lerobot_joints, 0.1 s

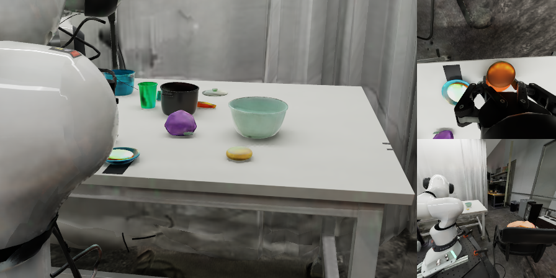R joints 76 56 20 -74 -21 125 31, 743 1 8, 0 -1 -100, 37 93 -1, 68. Camera -411 -131 442, 93 -16 -33, -17 -99 0
{"j1.pos": 76.4, "j2.pos": 55.7, "j3.pos": 19.6, "j4.pos": -73.5, "j5.pos": -20.5, "j6.pos": 125.3, "j7.pos": 30.6, "grip.pos": 77}

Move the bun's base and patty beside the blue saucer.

{"j1.pos": 76.3, "j2.pos": 56.5, "j3.pos": 19.8, "j4.pos": -72.7, "j5.pos": -20.5, "j6.pos": 124.9, "j7.pos": 30.4, "grip.pos": 32}
